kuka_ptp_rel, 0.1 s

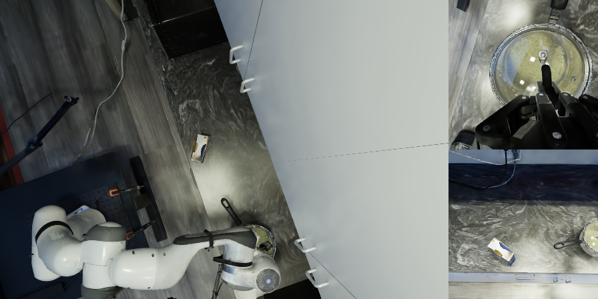R joints -20 39 -9 -73 5 112 39, 661 -326 149, -1 0 -100, 93 37 -1, 13. Camera 662 19 1404, 2 6 -100, 93 -36 0

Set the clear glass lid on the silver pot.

PTP_REL {A1 0.02, A2 -0.05, A3 0.03, A4 -0.07, A5 -0.02, A6 0.07, A7 0.03}
GRIP(0.3)
